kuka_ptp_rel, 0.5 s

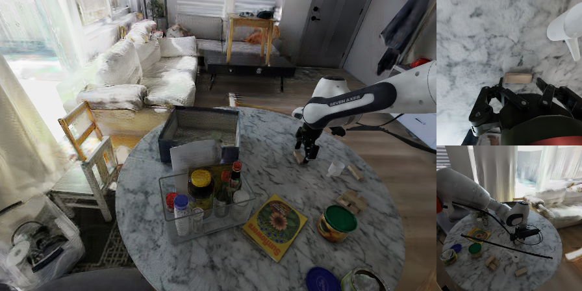R joints -30 52 6 -80 -6 131 -79, 660 -309 22, 0 0 -100, -84 55 0, 89. Camera 361 420 600, 59 -51 -63, -61 -79 7

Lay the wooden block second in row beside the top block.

PTP_REL {A1 0.06, A2 0.89, A3 -0.08, A4 0.17, A5 -0.03, A6 0.67, A7 0.41}
